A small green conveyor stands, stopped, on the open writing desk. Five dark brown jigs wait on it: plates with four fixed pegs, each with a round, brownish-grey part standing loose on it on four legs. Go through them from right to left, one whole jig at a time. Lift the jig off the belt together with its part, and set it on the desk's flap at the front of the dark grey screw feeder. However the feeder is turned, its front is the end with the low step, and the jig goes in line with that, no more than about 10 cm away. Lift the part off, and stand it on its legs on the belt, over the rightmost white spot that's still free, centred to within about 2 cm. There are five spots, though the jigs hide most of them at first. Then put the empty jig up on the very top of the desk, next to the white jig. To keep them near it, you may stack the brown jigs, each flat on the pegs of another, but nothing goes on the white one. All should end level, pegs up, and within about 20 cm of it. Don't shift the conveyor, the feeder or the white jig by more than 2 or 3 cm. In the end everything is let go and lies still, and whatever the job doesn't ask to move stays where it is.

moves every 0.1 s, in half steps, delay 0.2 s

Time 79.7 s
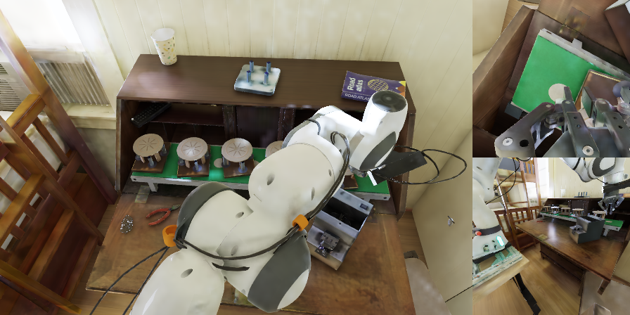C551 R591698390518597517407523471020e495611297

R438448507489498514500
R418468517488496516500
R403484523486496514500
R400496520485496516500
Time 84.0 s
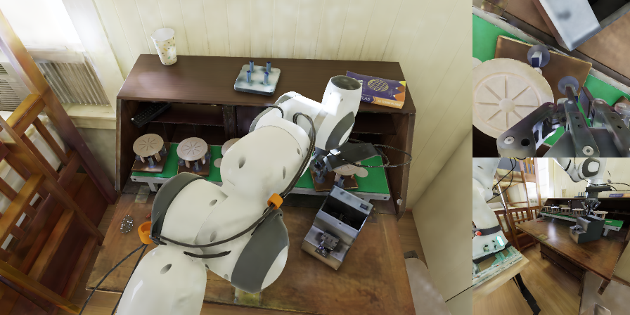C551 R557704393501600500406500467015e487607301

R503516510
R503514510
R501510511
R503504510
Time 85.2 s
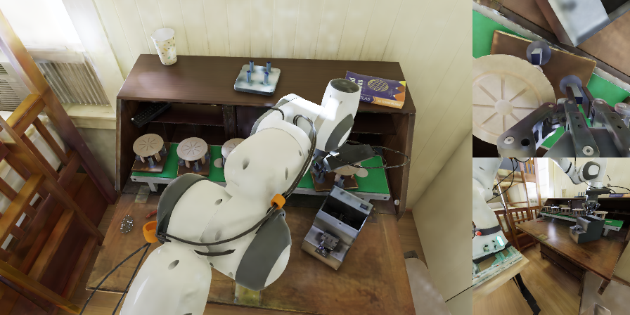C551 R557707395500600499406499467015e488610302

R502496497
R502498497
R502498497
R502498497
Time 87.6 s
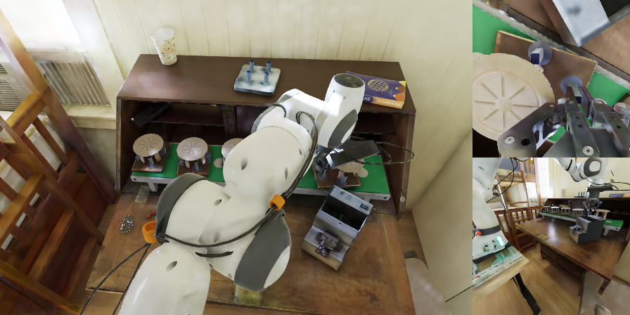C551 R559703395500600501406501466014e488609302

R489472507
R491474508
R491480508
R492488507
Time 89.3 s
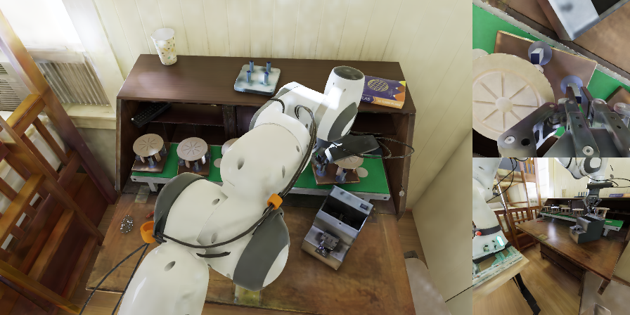C551 R557699396500600500406500467014e487609302

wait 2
R499472504
R497444508500502500490
R489418504500508500490
R480398497500514500490
R465396480500522500490
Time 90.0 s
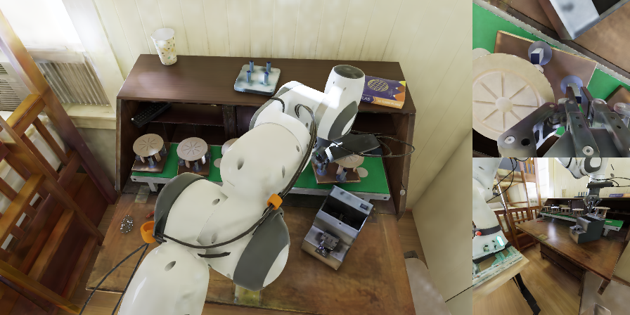C551 R558697396500600500405500467014e487609301

R453402466500528500490
R439420449499536502490
R428440433499542502490
R421460417498546503490
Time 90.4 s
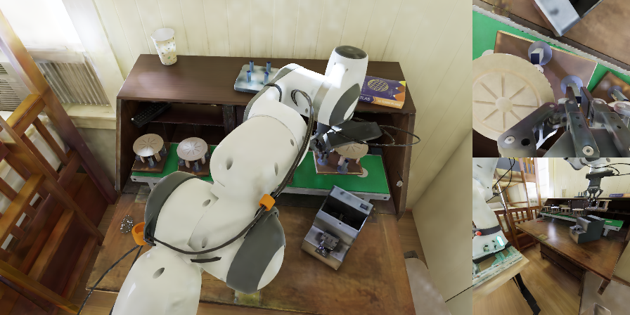C551 R556683396501600501403501478014e484604299

R418472407499548502490
R421484404500550500490
R422492405501552498490
R423500403504552498490
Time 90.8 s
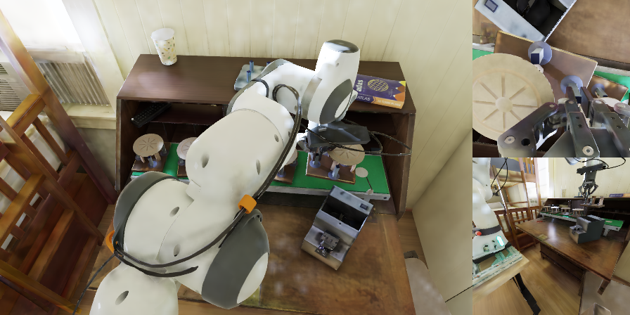C551 R547677388501600499400501499014e478594292

R425504405504552498490
R428510404504552498490
R431512404504550498490
R434516407505550497490
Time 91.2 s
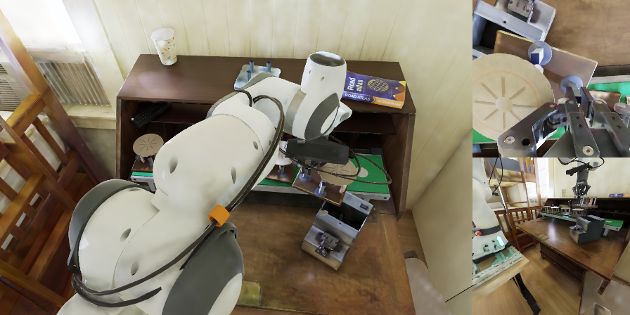C551 R538678376501600497403502524014e470586282

R437518406505550497490
R441522407505550497490
R444524407505550497490
R448528411504550495490
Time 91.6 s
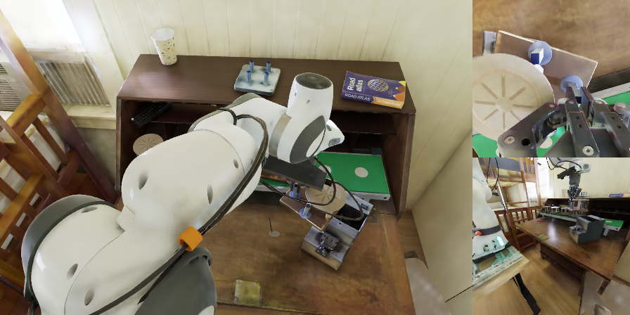C551 R531683364501600496412502547014e463580273

R453530411504550495490
R457532412504548495490
R463536415504548495490
R470540415504546495490
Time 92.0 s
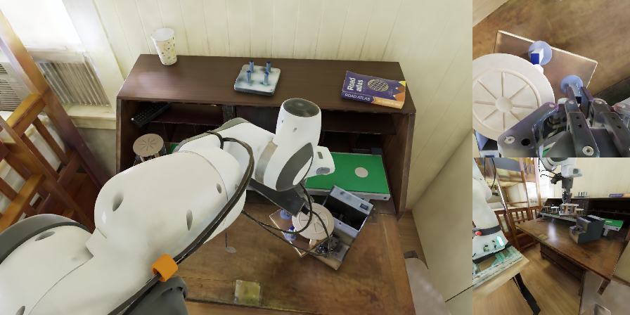C551 R524689353500600496426503567014e458577266

R477542416502546494490
R485546419502544494490
R493550423501544496490
R502554430502542497490
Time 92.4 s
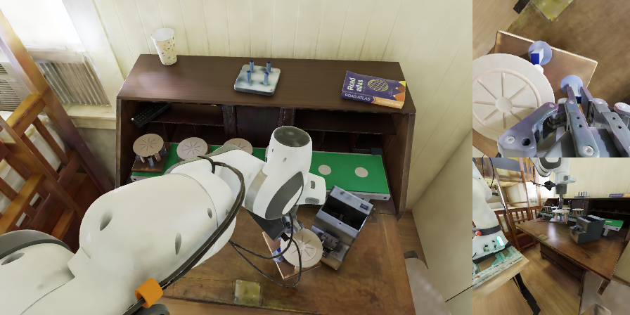C551 R520698342500600495443504582014e455576261

R511558437502538497490
R525560449502534497490
R535566459501528496490
R550570473500522497490
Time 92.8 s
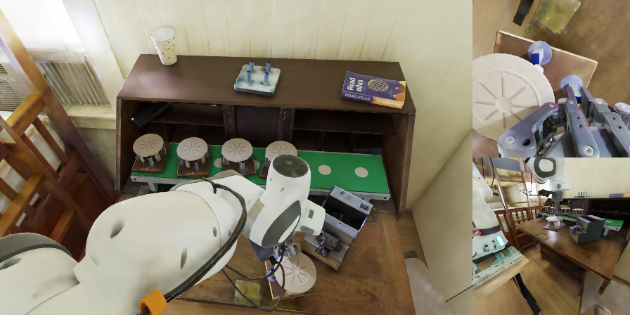C551 R519707332500600495461505592014e455576260

R558570485500516497490
R548552494498512499490
R549544503498508499490
R548536510
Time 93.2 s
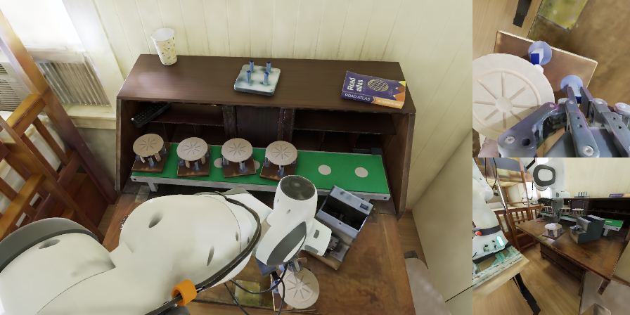C551 R524718327501600495470505595014e460577264

R547532514500502500490
R543526511
R533526506
R526524503
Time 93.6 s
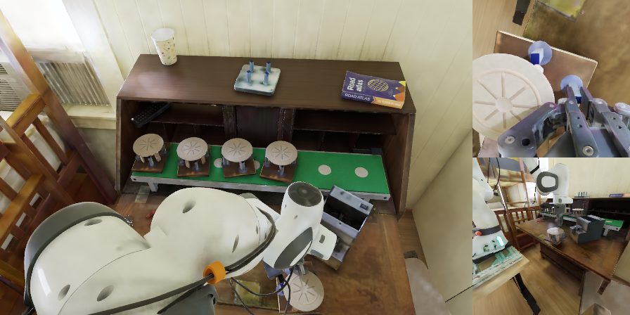C551 R528724328501600495472505596014e466579270

R519522502
R516518500
R516510500
R514508501
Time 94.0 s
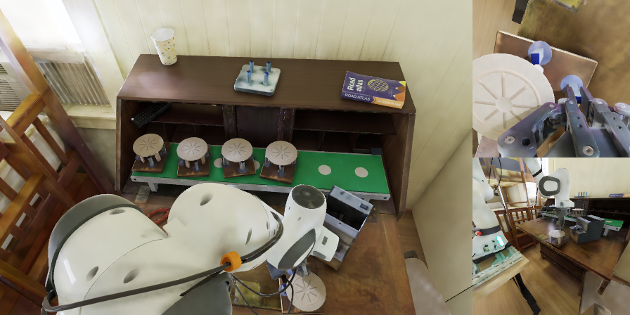C551 R530728329501600494472506596014e469581273

R514508501
R513508500
R513508500
R511506499
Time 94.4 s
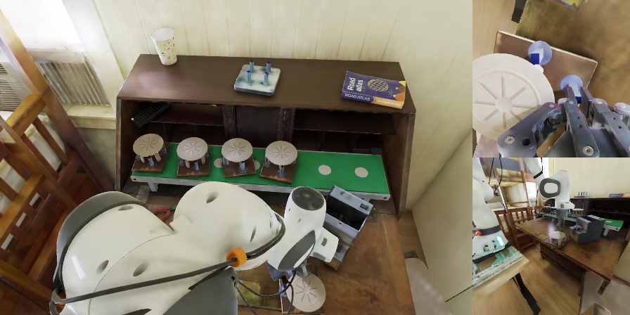C551 R531730329501600494472506596014e470582274

R511502499
R513498500
R513498500
R513498500
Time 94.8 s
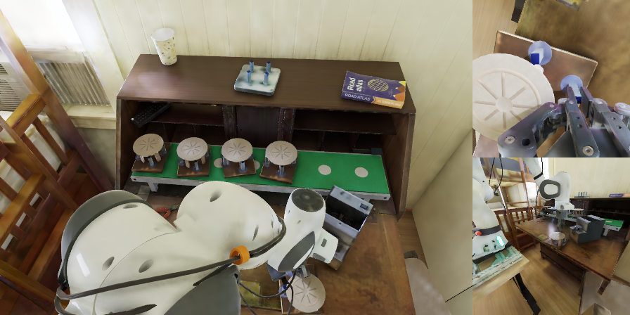C551 R531731329501600494472506596014e471583275

R511498499
R507498498
hold
hold
hold
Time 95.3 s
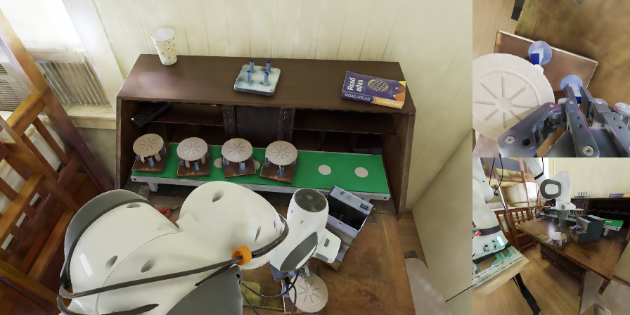C551 R532731329501600495472506596014e471583275

hold
hold
hold
hold
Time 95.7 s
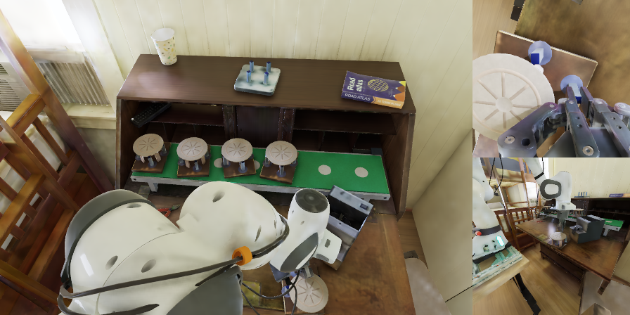C551 R533731329501600495472505596014e471583275

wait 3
R497500500500500500514
hold
R497478500
R493458499500500500496
R490442500499500502490
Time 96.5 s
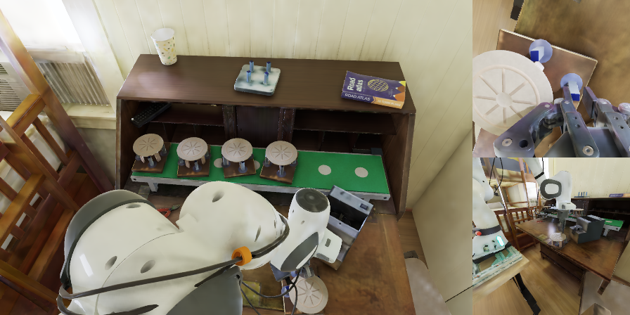C551 R533730329502600495472505596025e471583275

R486432502497500500493
R494442495503484502500
R500458484509470505500
R510478467515458507500
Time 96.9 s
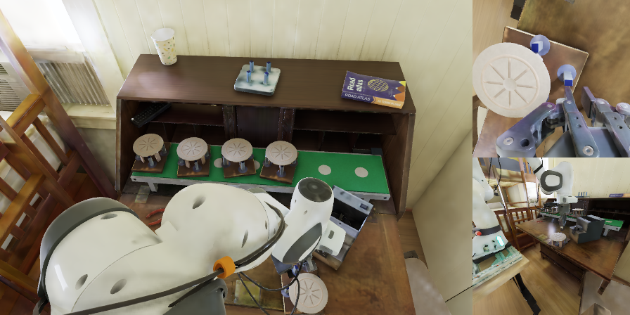C551 R533721331502600496471504596018e467580270

R520492449517452508500
R525500433517450508540
R526504429518450506540
R523508426519450505540
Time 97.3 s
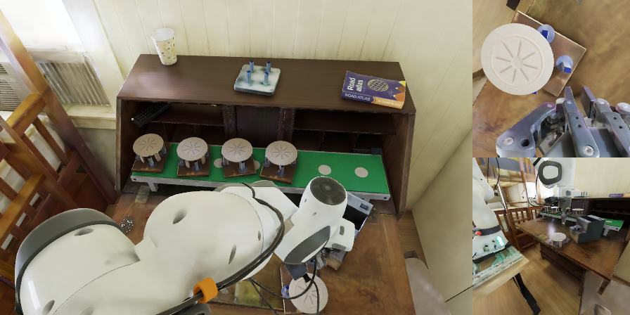C551 R536714330499600504452496588019e464578266

R520510427519450505540
R514514424520450503540
R512518423520450503538
R510522423522450502528
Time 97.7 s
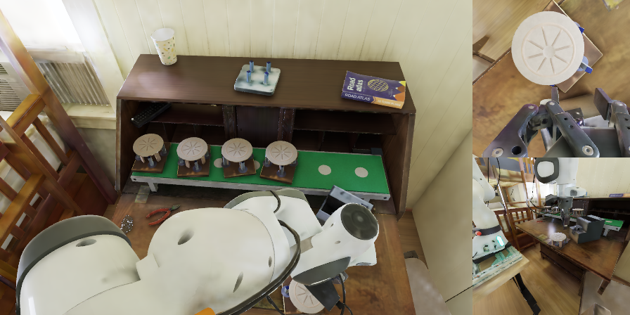C551 R541712321494599514431485571054e464578262

R508526422523452500519
R505530423525454497509
R503534423525454497500
R498540425528456494500
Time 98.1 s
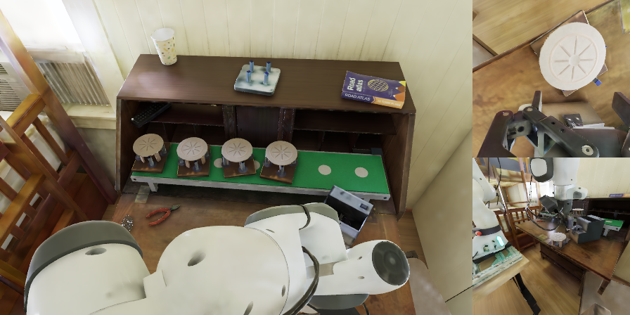C551 R544712313488596525416477548087e466577260

R496546425527458491500
R493554428529460490500
R491558431528462487500
R491552447517474491500
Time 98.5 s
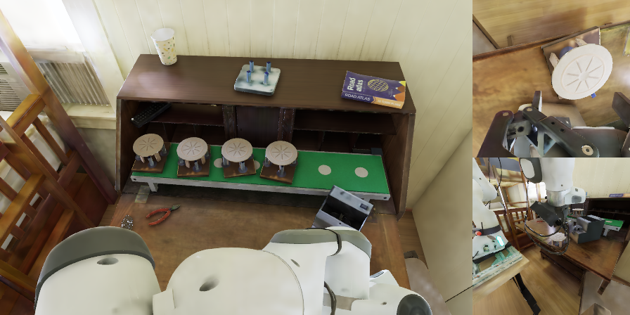C551 R545713305484591538406474523087e467578258

R489554453517478488500
R487552459517478485500
R485550460516482487500
R484552459514482488500
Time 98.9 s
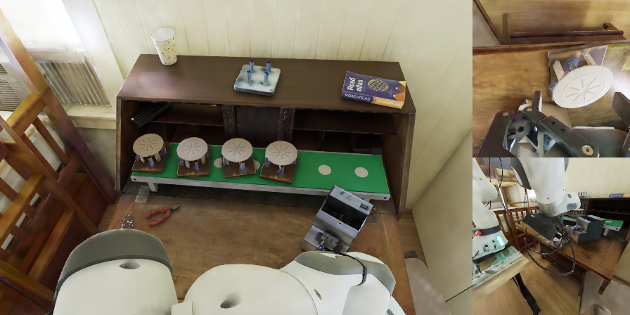C551 R544716300484586548402479504087e470578257

R483550461514484488500
R483550464513484487500
R485546465507488491500
R484548469510486490500
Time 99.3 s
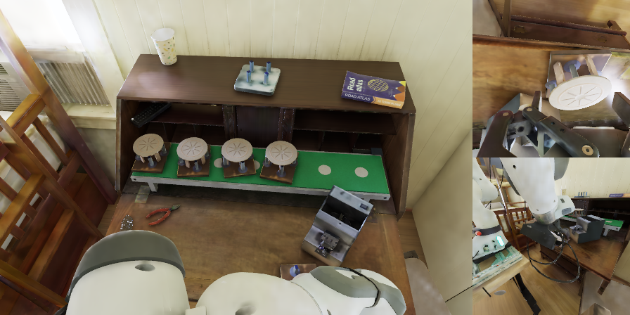C551 R543719298485581556401488491087e472579257

R484548475513482487500
R484548475513482487500
R486546473506488492500
R488542473
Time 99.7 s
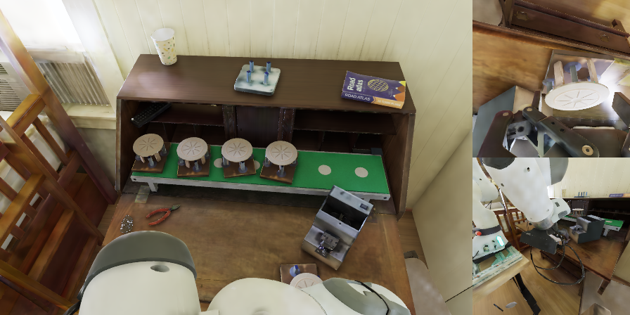C551 R543720298486577562402498481087e474580257

R490538474
R491534475495502503500
R493532474495504503500
R493534474495504503500
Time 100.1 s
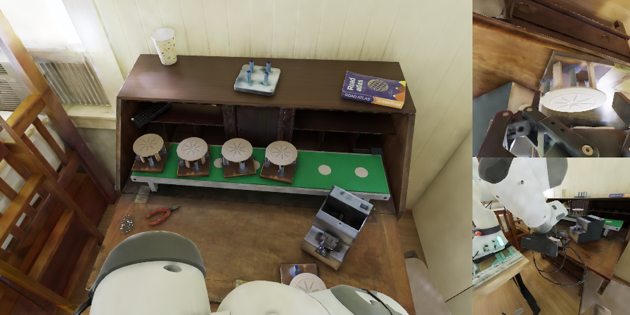C551 R542722298485575564403502476087e476580257

R493532477495504503500
R494526482496502502500
R497516490
R501506496
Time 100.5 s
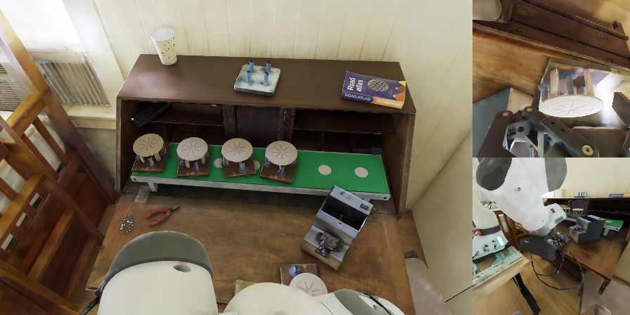C551 R541724295485575564403500476087e478581258

R504498498
R504496501
R503494502
R502494504
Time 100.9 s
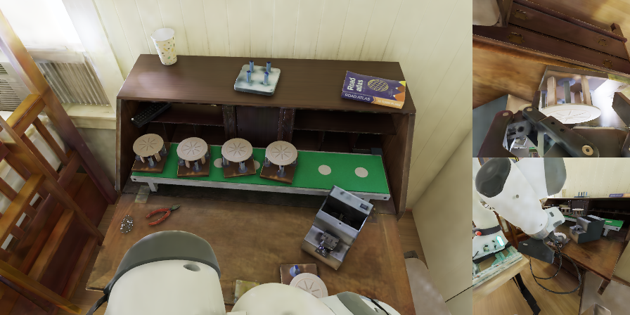C551 R541727294485576563403500477087e479582258

R502494504
R500494503
R500494503
R500494503
R499496502
hold
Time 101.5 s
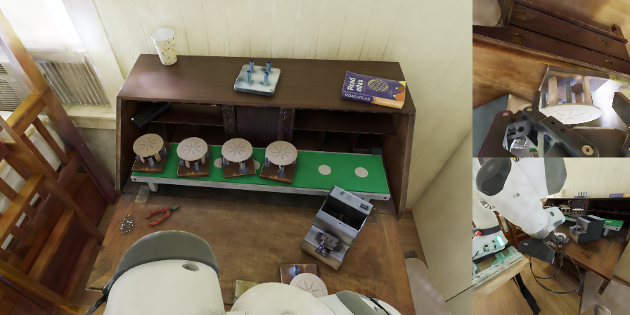C551 R541726294485576563403500477087e479582258

hold
hold
hold
hold
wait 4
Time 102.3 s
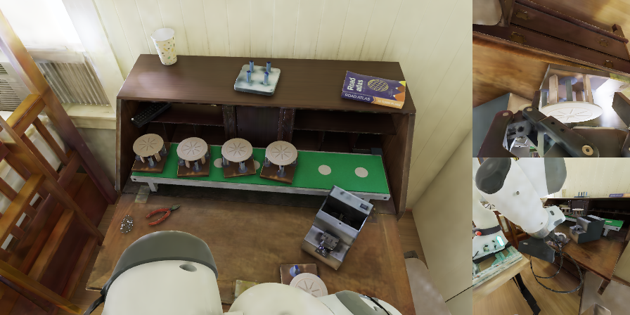C551 R541726294485576563403501477087e479581258

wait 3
R497512513
R494524526
R493536535499502502500
R491544537
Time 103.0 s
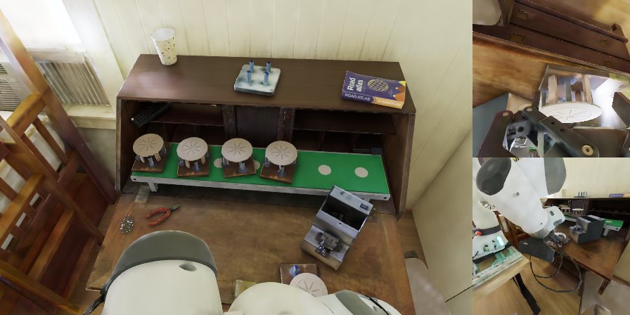C551 R541726295486576563403500477087e479582258

R493544528
R495542522
R501538518
R502532517
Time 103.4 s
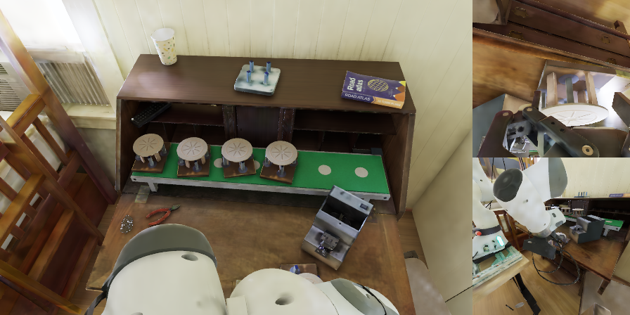C551 R539729301486576563402499479087e480582260

R505530517
R506528518
R506526518
R508526519
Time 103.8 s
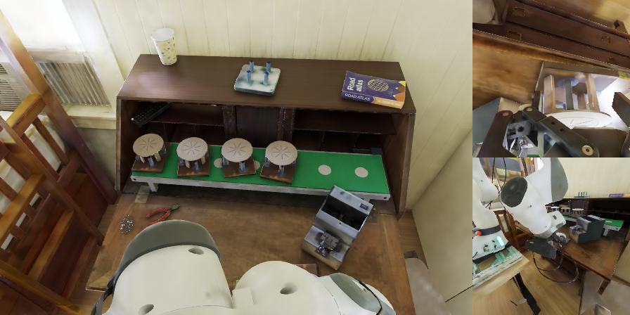C551 R537732303486576563402499479087e481583262

R509524515
R508524512
R511522509
R511520506
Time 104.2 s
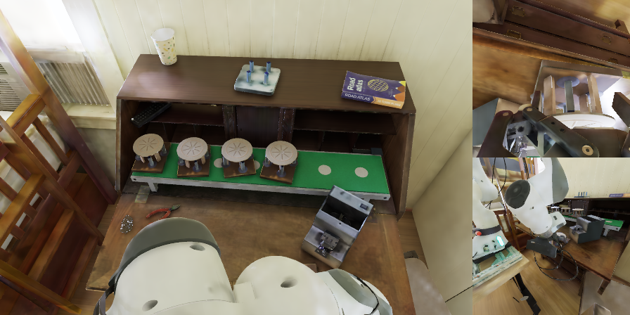C551 R537733305486577563402499479087e482584263

R512518504
R513518506
R512516504
R510514503
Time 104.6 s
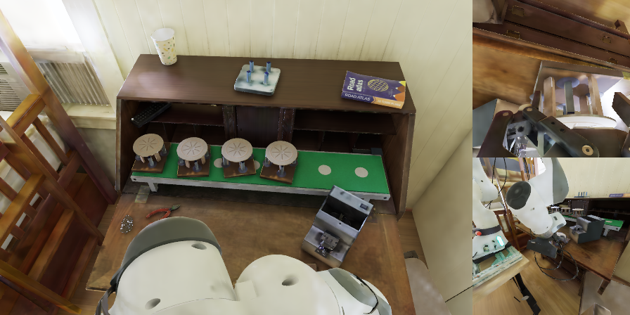C551 R537733306486577563402499479087e482584264

R506508502
hold
R500496500
R499492502
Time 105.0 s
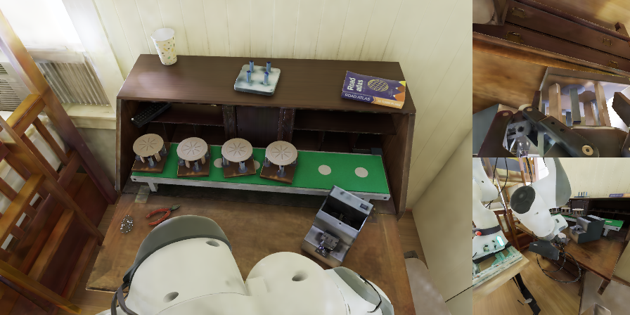C551 R538736306485577562403500478087e485586265

R497492500
R497492500
R497492500
R497492500
R497492500
R497492500
R497492500501500498461
R497492500501500498461
R496494499500500500464
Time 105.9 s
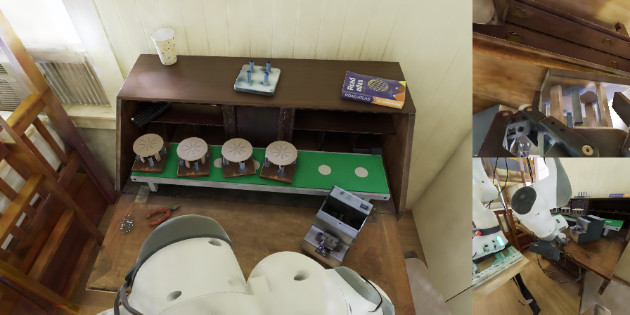C551 R538736306485577562403500477085e485586265

R494496498500500500475
R494498498500500500485
R495500496500500500485
R497472498500500500485
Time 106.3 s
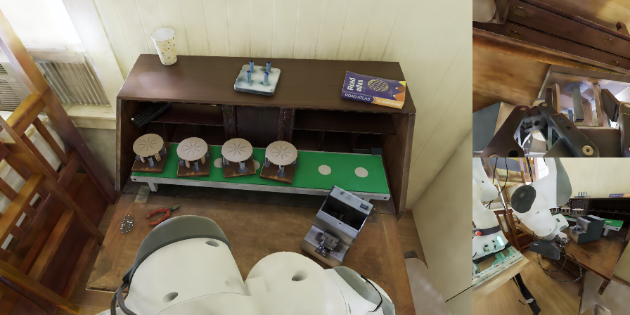C551 R539735306486577563403500477063e485585265

R500446497
R500420497
R498400496
R497420498
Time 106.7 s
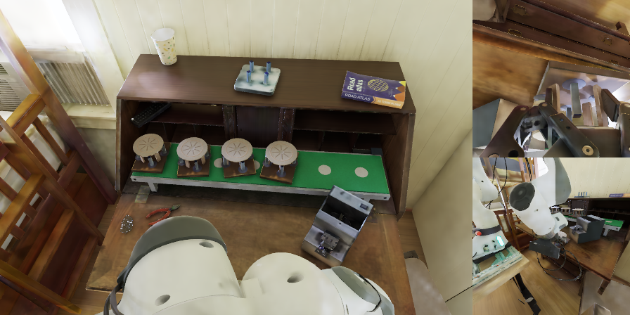C551 R538733306486577563403501477063e482584264

R494446495
R491476495
R492494494498502506490
R495502493498502506490
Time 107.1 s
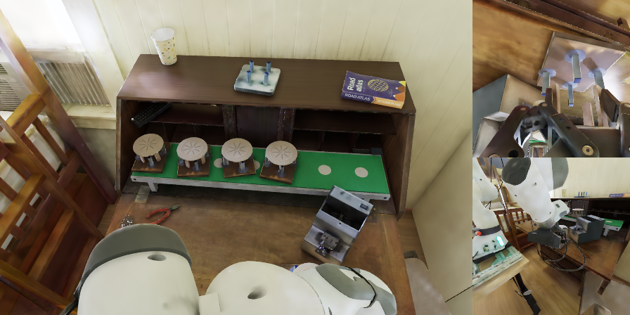C551 R539722307487576564403503477063e474580259

R499502494496502505490
R501502496
hold
R504500498
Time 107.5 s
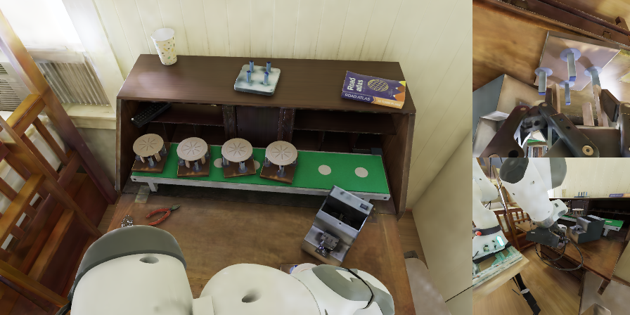C551 R538721306486576563403501478063e473579259

R506500499
R504498501
R506498502
R506498502
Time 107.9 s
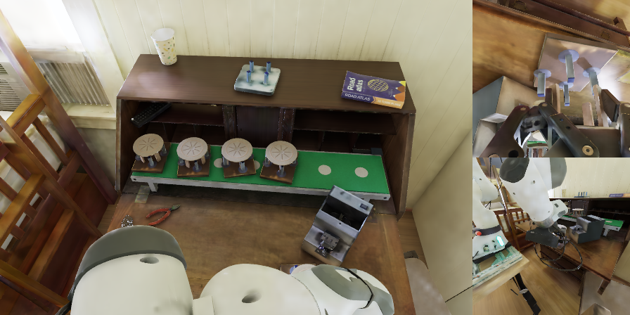C551 R537722306486577563402500478063e473579259

R506498502
R503500502
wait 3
R504474511
R509448520
R516426538
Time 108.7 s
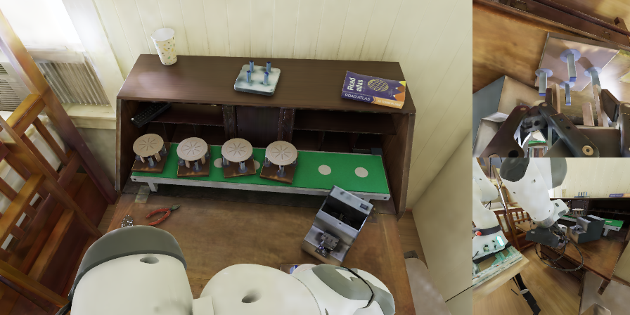C551 R538721306486577563402500478063e472579258

R517412549
R517412559
R517416562
R520424565
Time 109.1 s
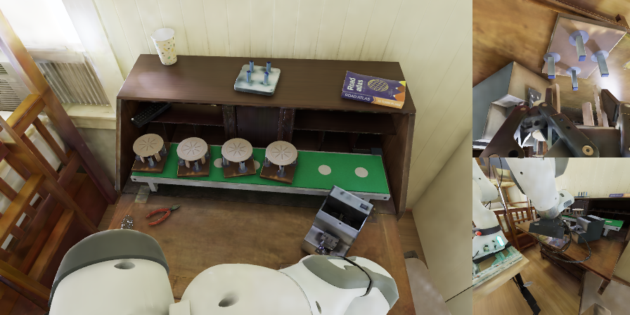C551 R541712310486577562402500478063e468578257

R523432567502502501490
R527438570
R530442572
R532448576
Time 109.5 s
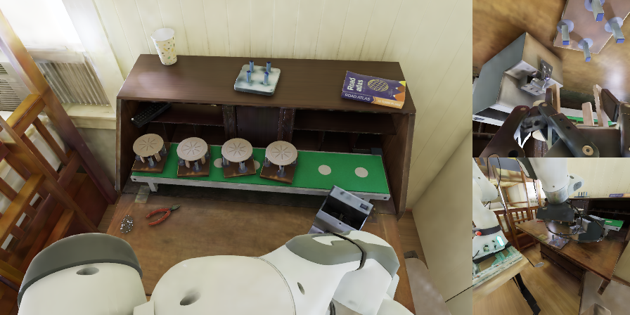C551 R545700319487577563402501479063e464577256

R535452579
R538460581
R542468582
R547480586
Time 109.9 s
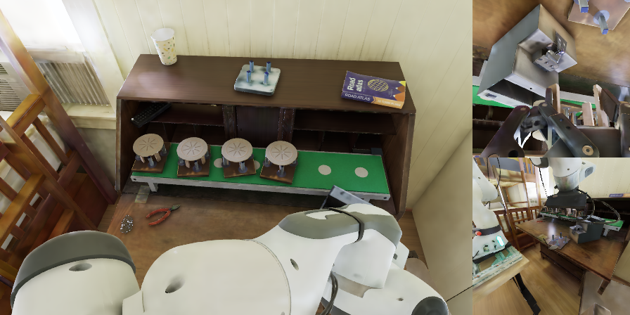C551 R550691329488576563402502480063e463577257

R553488588
R555498592
R556504593
R558510594
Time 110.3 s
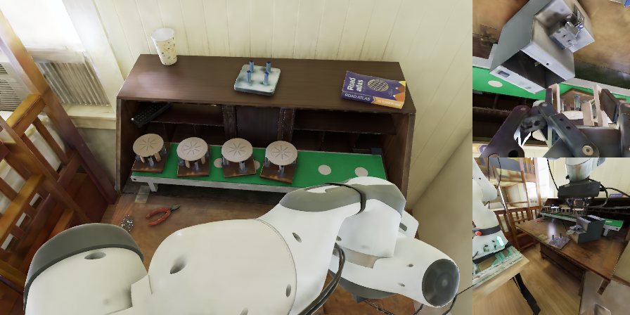C551 R556684340489576564402502480063e466578260

R559514596
R562520595
R564524597
R564532597
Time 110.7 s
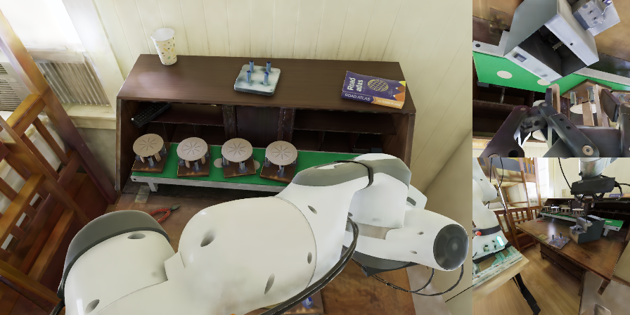C551 R563681351489576564402502480063e473581265

R563538598
R563544598
R561548597
R562554595
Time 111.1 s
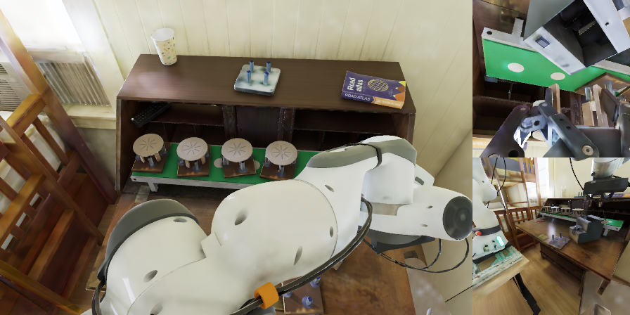C551 R572682363489576564402502480063e481586272

R563560594
R562566593
R560570591
R559576590499496504490
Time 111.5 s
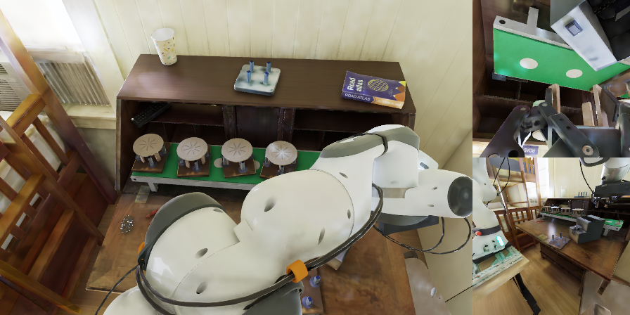C551 R580685374489577563402502480063e490594279

R557578589499494504490
R557584586500494503490
R554586583
R540574565
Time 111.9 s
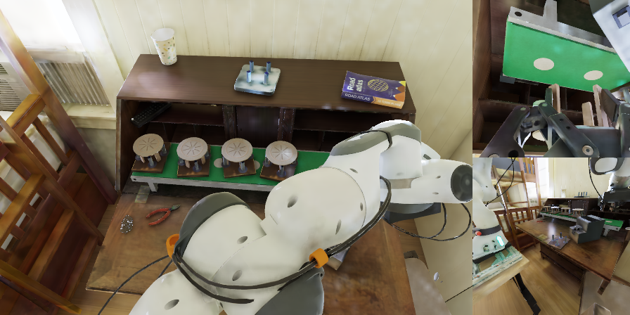C551 R588692384488577563402501480063e498604285

R534574557
R527570550
R521568545
R515564540
